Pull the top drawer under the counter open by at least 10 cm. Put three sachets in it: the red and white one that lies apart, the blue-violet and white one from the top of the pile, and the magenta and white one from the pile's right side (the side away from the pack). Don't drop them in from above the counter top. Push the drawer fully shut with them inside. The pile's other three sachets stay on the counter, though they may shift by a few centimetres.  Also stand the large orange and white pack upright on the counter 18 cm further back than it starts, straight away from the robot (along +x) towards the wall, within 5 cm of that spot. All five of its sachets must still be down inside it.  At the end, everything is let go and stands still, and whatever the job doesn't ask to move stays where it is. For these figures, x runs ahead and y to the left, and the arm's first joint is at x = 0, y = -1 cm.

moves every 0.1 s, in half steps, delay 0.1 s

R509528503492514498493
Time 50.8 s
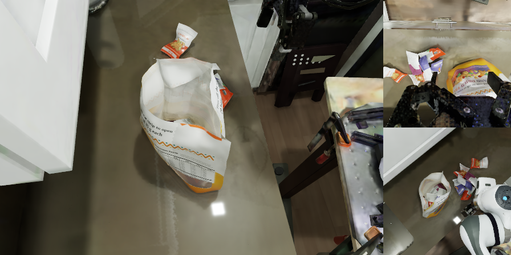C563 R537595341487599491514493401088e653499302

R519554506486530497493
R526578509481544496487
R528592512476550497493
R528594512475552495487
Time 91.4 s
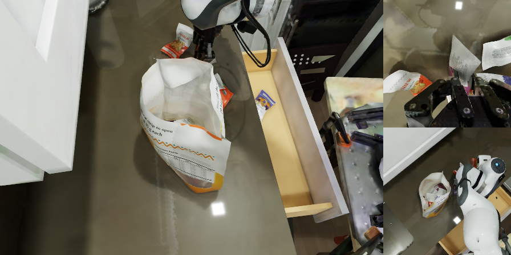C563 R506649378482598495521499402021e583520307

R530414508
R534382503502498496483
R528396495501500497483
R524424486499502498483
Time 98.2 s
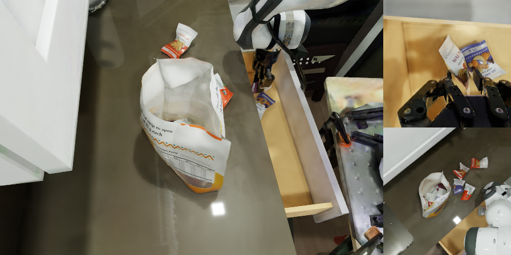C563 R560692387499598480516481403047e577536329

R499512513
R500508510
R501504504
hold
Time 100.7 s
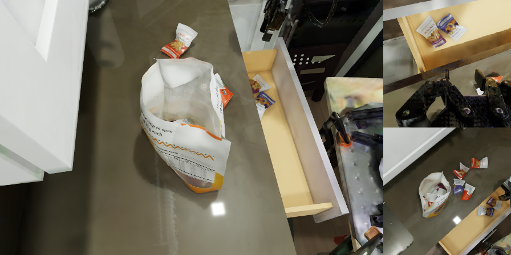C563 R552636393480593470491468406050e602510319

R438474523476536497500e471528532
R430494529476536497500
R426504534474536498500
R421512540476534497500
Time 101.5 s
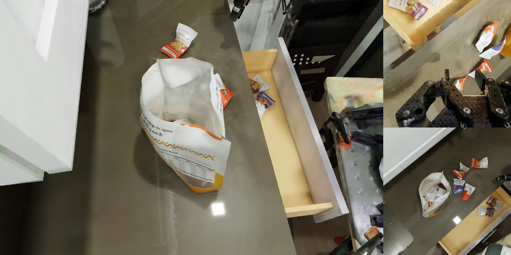C563 R529630402462585463465450421050e595518328

R417516542474532498500
R441516534479524495500
R449514528481520494500
R455510523482518495500
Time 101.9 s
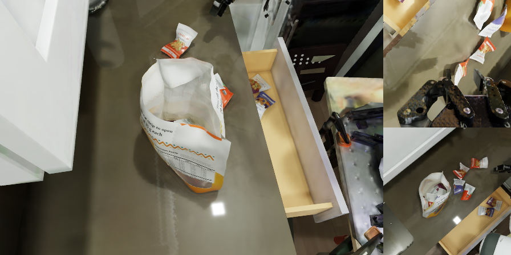C563 R518631407454581462456443431045e590525333

R458508519483518497500
R465508517485516496500
R473508514485514496500
R478508510487512495500
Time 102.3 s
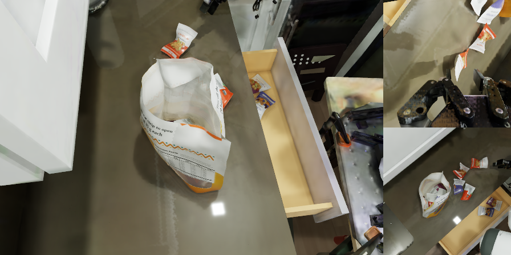C563 R511632411450578463452439437045e588529336

R481506508487510495500
R482506505487508495500
R482506505487508495500
R482508505487508495500
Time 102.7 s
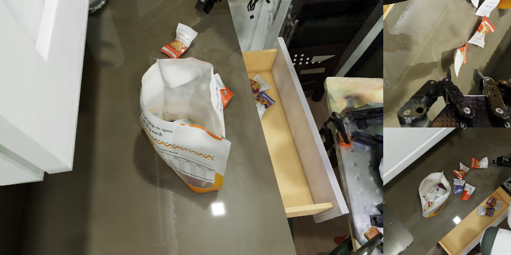C563 R508632412448577463450437440045e587531337

R489508502488506494500
R496508501490504492500
R499508498490504492500
R501506497491504494500
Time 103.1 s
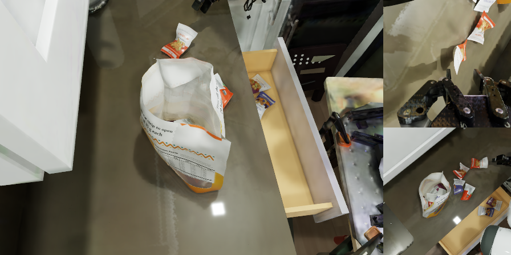C563 R506632413447576463449436442045e586532338

R502506496491504494500
R502506496491502494500
R502506496493502493500
R502504499495500496500
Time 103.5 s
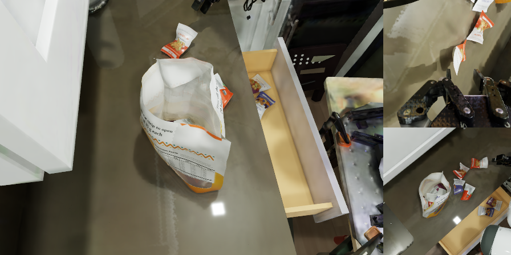C563 R506632413447576461448435444045e586533339

R503504501
hold
hold
hold
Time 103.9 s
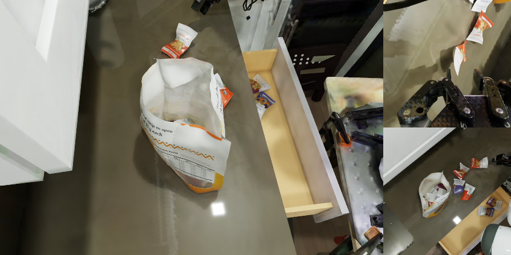C563 R506633413448575460447435446045e586534339

hold
R503500498
hold
hold
hold
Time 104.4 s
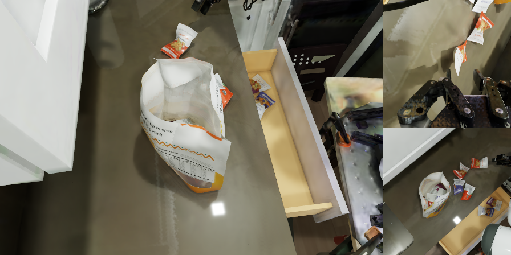C563 R506633413448576460447435446045e586534340

hold
hold
R484518487
R467540474
R459552468
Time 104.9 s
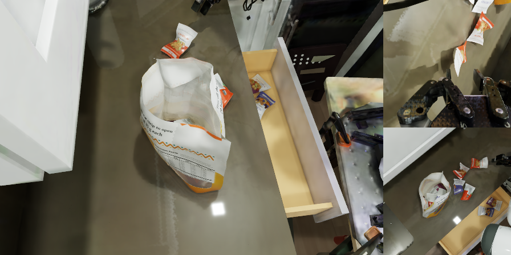C563 R506634412449576459447435445045e585535339

R452572465
R449580467
R456564479503506501500
R462554487503506501500
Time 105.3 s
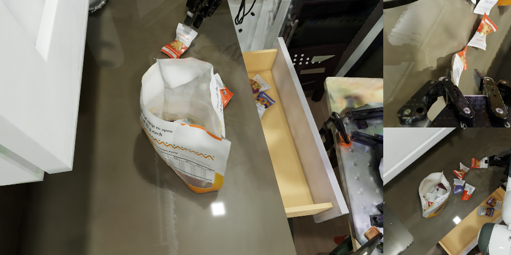C563 R500642406450576458447435445045e583537339

R467544494504506502500
R467536498504506502500
R467534498503506505500
R472526502503506505460
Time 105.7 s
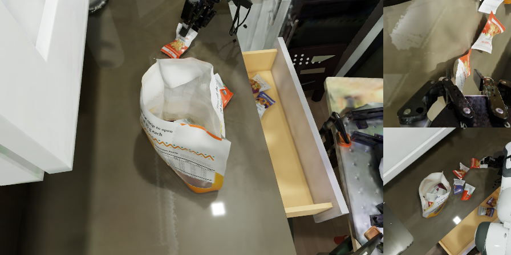C563 R497648402451576458447436445045e580540338

R479518505503506505460
R484512509505506504460
R486508512505506504467
R485508510505506504477
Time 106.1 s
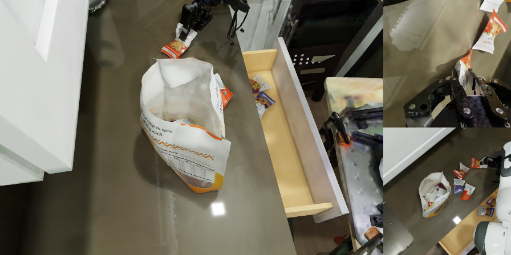C563 R496649402451576458447435445022e580541338

R488508511504506502480
R490508507504504502480
R496508505503502501480
R498508504
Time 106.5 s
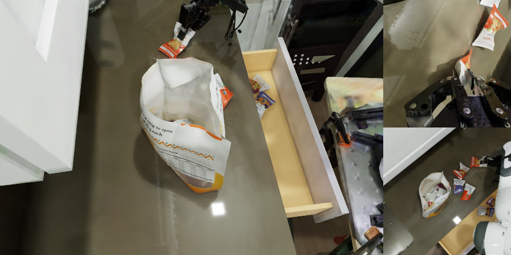C563 R494649403449576460446435446020e579541338

R501508502
R501508502
R501508502
R509494506
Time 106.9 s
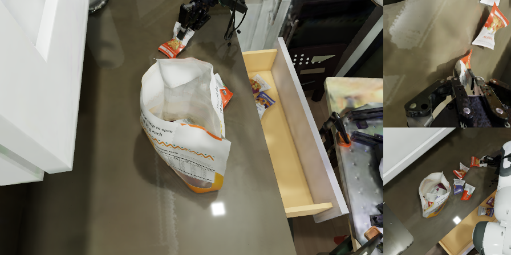C563 R494649403449576460446435446020e579542337

R514480510
R521462517
R529444521
R539412524
R545382520
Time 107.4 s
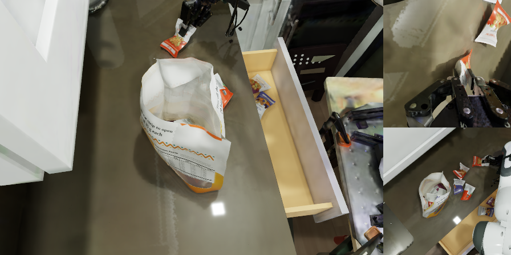C563 R495648406449577463445437445020e579541337

R553358517494496502490
R561346514493496500490
R551378504492496498490
R539416490491496497490
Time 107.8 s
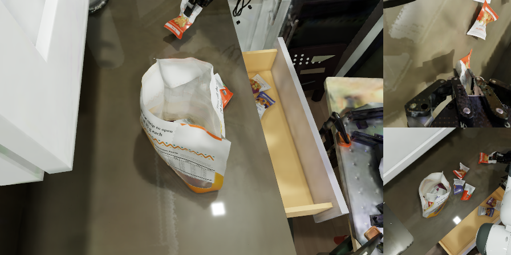C563 R500633413447577464446437444020e583536337

R530454480491496497490
R524476474489496495490
R521482474489498495490
R520480476492498496490
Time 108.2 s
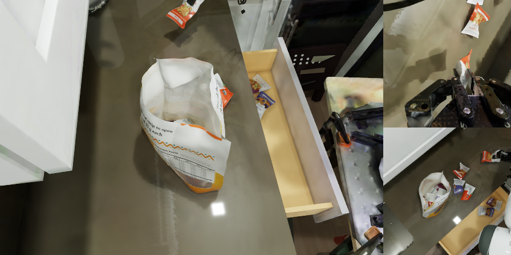C563 R502628414447577464447437444020e585533337

R516480481493498497490
R513478487
R508480490
R505488494
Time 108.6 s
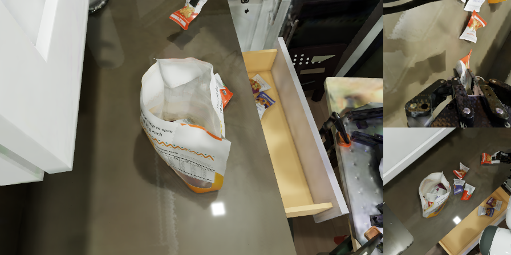C563 R504626411449577461446436445019e586532337

R502496496
hold
R498506501
R498506504
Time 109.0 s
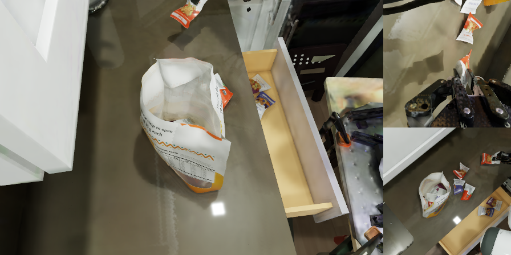C563 R504624410449576460447435446019e587530337

R498506504
R497504507
R497504507
R497504507
R497504507
R497504507
R519506485503492498490
R540506463508486497490
R559506440509478496490
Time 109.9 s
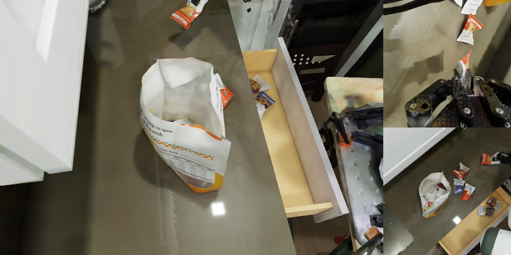C563 R505625410450576460447436445019e587529336

R552500442509482499490
R558492433509480499490
R566488426510478500490
R575490419510476500490
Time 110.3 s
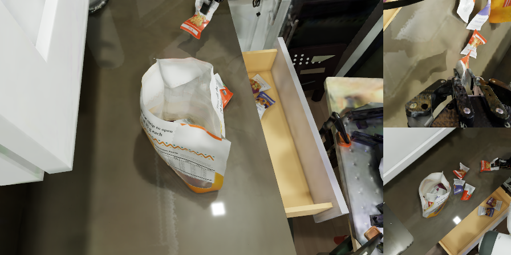C563 R512627403456579458450440438019e589526333

R562488431508482502490
R562488428507482503490
R567490425508478502490
R577492418510476500490
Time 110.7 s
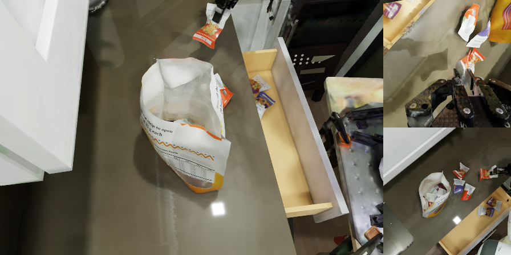C563 R520627395462582457456443431019e593519327

R562490431507480500490
R561490427507480503490
R564490424507478503490
R574492420508476502490
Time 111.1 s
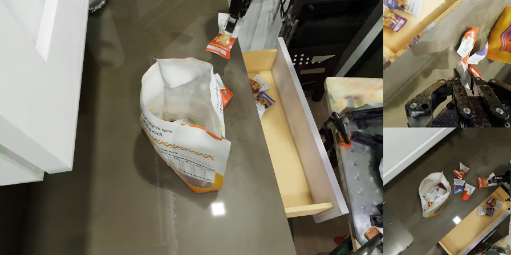C563 R528628386468584456462446425019e598513322

R560490432507482503490
R561488429507480503490
R566488426507478503490
R574490417508476502490
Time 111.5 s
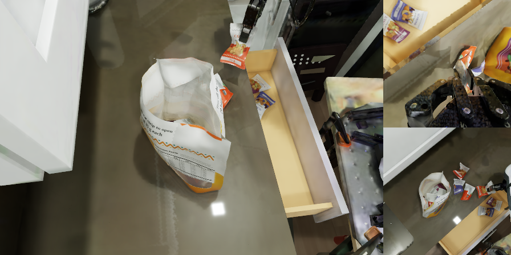C563 R537628378475586456468450419018e604508318

R559490430507482503490
R559490428506480505490
R564490424506478505490
R573492419508476504490
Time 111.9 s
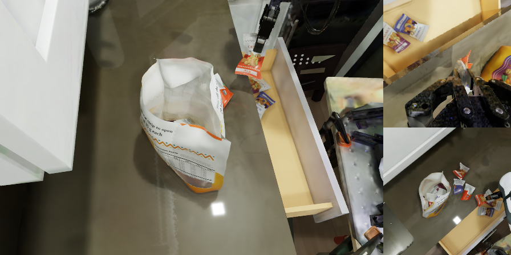C563 R545628370481588457476454415018e613504314

R556490430505480504490
R557496427505480504490
R560504425505478504490
R565514419507476503490
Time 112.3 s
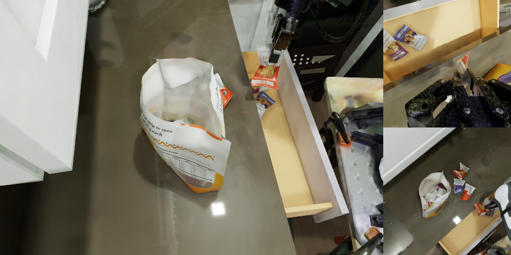C563 R554629362487590459485457411018e623500312

R550510432505482504490
R540528438505482504490
R536548446505482504490
R537568448506478501490
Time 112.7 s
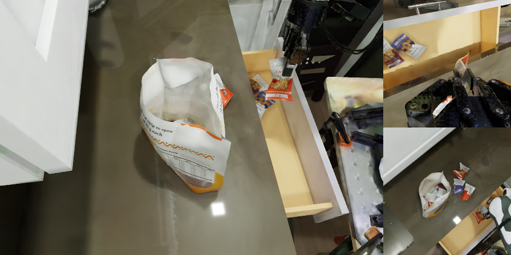C563 R561632354492592461493461408018e630499310

R529556458504482502490
R520566472503484501490
R511578485503484501490
R504594492503484501490
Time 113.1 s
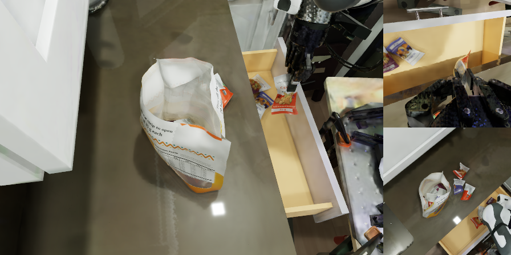C563 R565641349495593463500463407018e629499310

R503582493502488499490
R502590496503490498490
R499592498502492499490
R496600501503492501490
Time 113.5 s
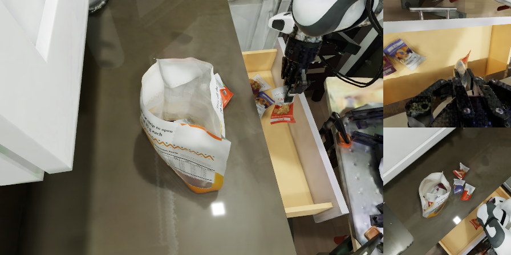C563 R566652348498594465505465407018e617502310

R495580503500494500490
R496586508
R492590510
R494596512
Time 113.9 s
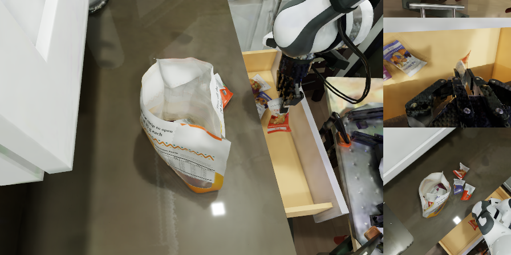C563 R566664346500594465508465407018e604507311

R496582512
R496578512
R495566513
R492558513
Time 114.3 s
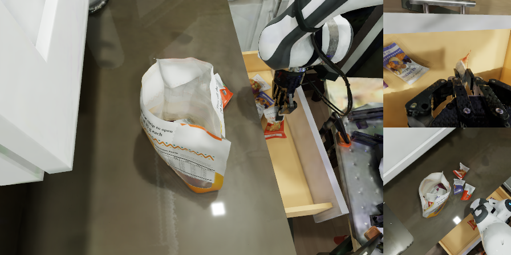C563 R567675347501594465508465407018e593514314

R494552512
R494544509
R494538509
R494532509
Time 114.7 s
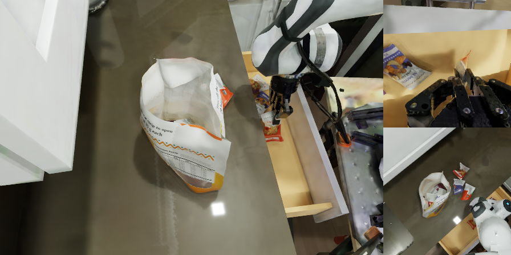C563 R566681347501593465508465407018e587519316

R494528509
R494526509
R494526509
R496522508
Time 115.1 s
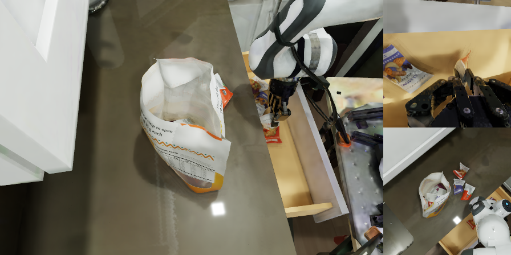C563 R566685347501593464508464407018e585521317

R496518508502502506533
R496512508502502506533e499506516
R496508508501502504532
R496506508501502504523
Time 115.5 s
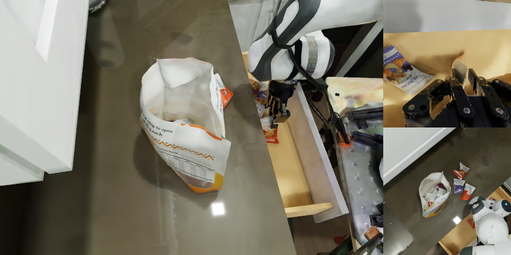C563 R566686347501594465509465407031e584522317

R498504508501502504515
R499504506502500503506
R499504503
hold
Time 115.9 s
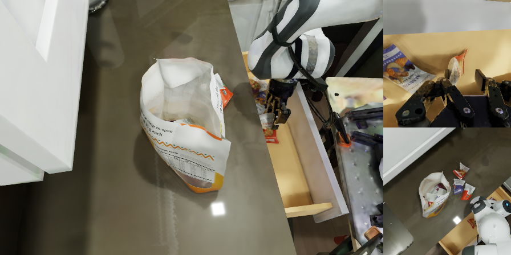C563 R566687348499594465509465407050e584523319

hold
hold
hold
hold
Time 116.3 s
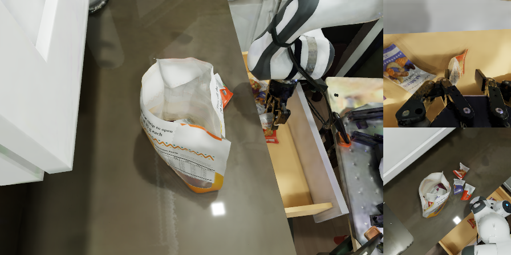C563 R566687348499594466509466406050e585522318

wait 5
R500450500
R500400500
R506354505
R513320501
R515352487495506503500
R537388497496506505500
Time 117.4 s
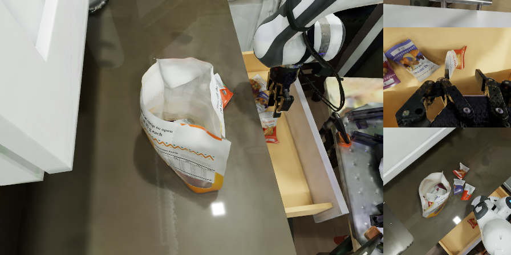C563 R565673353501595469511469406050e593514315

R556424510497506502500
R574446530499504498500
R560460524
R560470531502504499500
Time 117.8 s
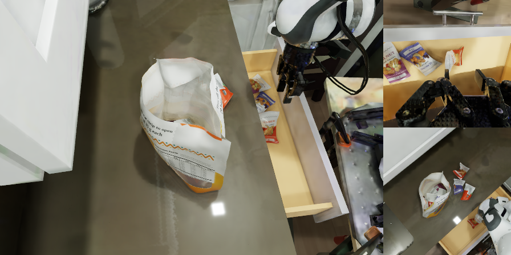C563 R570662359497595470510471405050e605507314

R562478537
R567484548503500501500
R560486541
R563488549504498502500
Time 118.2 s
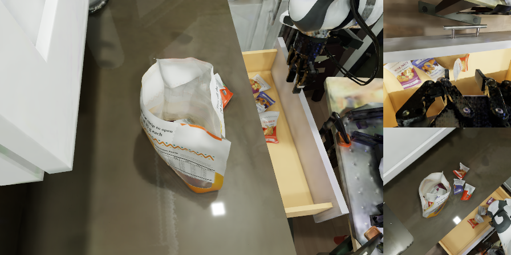C563 R578660366496596472508473404050e608506316

R562490555507498503500
R569490565507498503500
R558492552506498501500
R551520545501498502500
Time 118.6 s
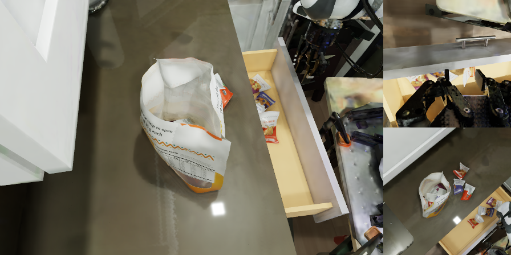C563 R586660374494597476508476403050e610506318

R541546542499498503500
R534568539
R525586529497498502500
R512596518494498502500
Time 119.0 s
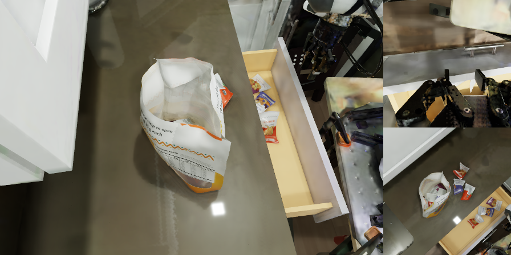C563 R592664380490597477508477403050e607509323

R497582509495500503500
R486562507495500506500
R476538507496500508500
R468520507495502511500
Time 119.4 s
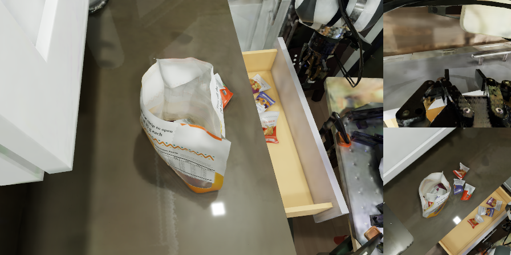C563 R592676380488596474509475403050e599516330

R465508505495502513500
R462502502494504516500
R453500496492504517500
R438498491491506518500
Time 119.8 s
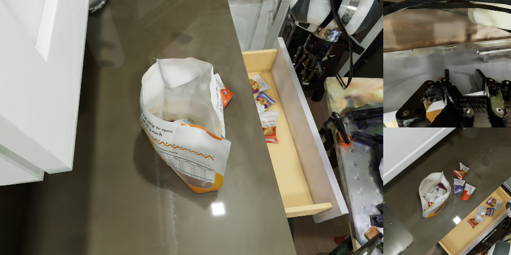C563 R589678381484595474509476403050e598518333

R411498486488506521500
R387498480487506523500
R394498483488504521500
R387498480488504521500
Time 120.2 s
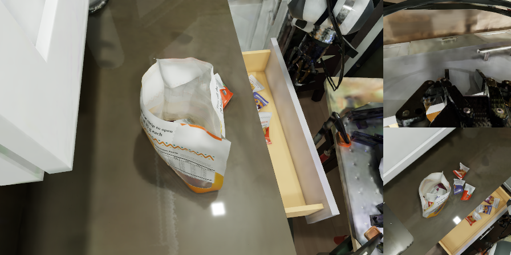C563 R581678380477593473508474404050e598519334

R388498478486506522500
R406498480486506519500e497512514
R405498478485506520500
R400498479486506522500
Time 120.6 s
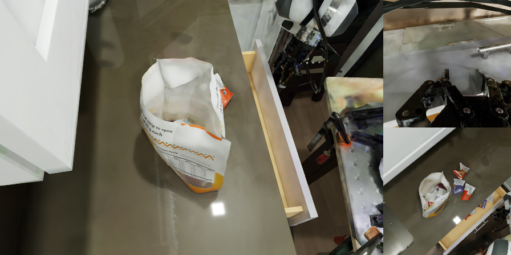C563 R568679378469590470508471405050e596521334

R414496481486506519500
R413496480488504518500
R416496480488504518500
R422496481487502516500
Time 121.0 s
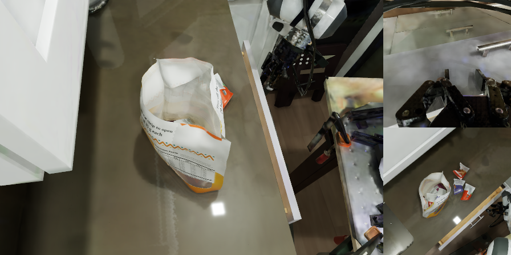C563 R558679376461587468508469405050e595523336

R433496483489502515500
R442496486491502511500
R450496488492502510500
R456494489493500507500
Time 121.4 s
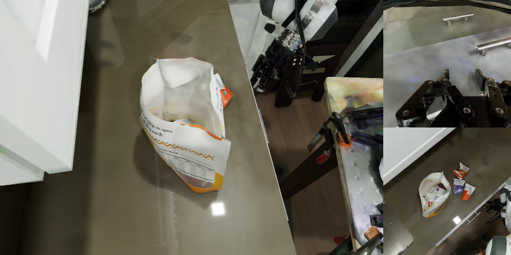C563 R550679375457584467508467406050e593524336

R463494489493500507500
R464494490492500506500
R464494490493500505500
R462494490493500505500
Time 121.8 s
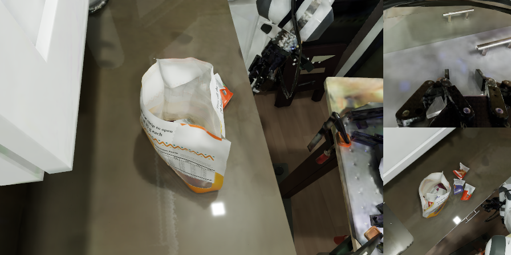C563 R547679374456583467509467406050e593525337

R459494489493500505500
R464494490493502505500
R469494490492502503500
R474494491494502502500
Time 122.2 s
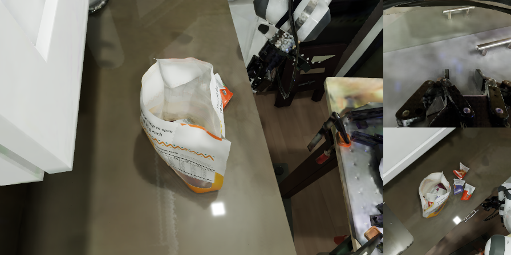C563 R545679374455583466510467406050e592525337

R477494491494502502500
R480494492494502502500
R480494492494502502500
R480494492494502502500
R483494492494502502500
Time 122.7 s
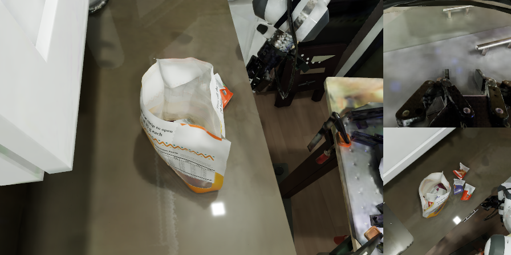C563 R544679374455583466510467406050e592525337

R483494492494502502500
R483494492494502502500
R483494492494502502500
R483494492
R483494492
R483494492
R483494492
R483494492
R483494492
R524468496
R565442499
R577408471493502497500
R585378440493500490500
